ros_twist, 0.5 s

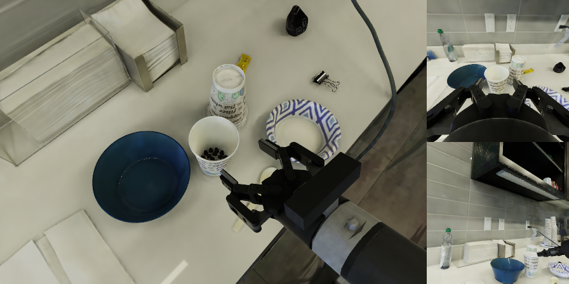R 495 86 138, 92 0 -39, 0 -100 0, 73. Camera 391 230 548, 35 -28 -89, -64 -77 -2

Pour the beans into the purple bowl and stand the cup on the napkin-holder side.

twist: {linear: {x: 0.007, y: 0.003, z: -0.050}, angular: {x: 0.01, y: -0.08, z: 0.00}}
gripper: {position: 0.073}
